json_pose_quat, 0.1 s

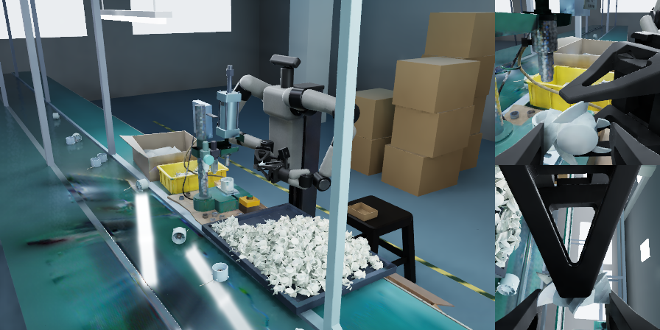R 257 165 197, 70 72 -3, -3 7 100, 41. L 251 189 196, 26 -96 10, -97 -26 -1, 42. Camera 1281 1545 823, -54 -77 -34, -82 57 0
{"right": {"position": [0.257, 0.165, 0.197], "rotation": [0.283, 0.248, 0.673, 0.637], "gripper": 0.041}, "left": {"position": [0.251, 0.189, 0.196], "rotation": [0.449, 0.531, -0.410, 0.590], "gripper": 0.042}}

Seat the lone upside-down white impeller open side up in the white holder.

{"right": {"rotation": [0.283, 0.248, 0.674, 0.636], "gripper": 0.036}, "left": {"gripper": 0.055}}
